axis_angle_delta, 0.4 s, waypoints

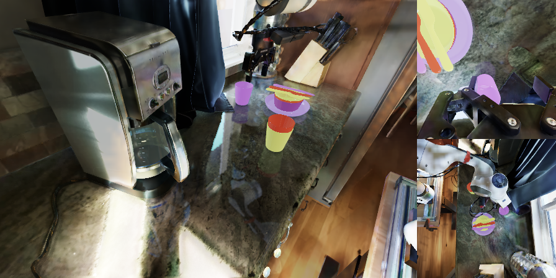R 617 -138 143, 2 -2 -100, 12 99 -2, 87. Camera 267 534 420, 52 -60 -61, -75 -66 2

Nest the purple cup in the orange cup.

position: 6.0 -3.4 -1.8; rotation: 0.52 0.54 0.66 2.1; gripper: 8.8
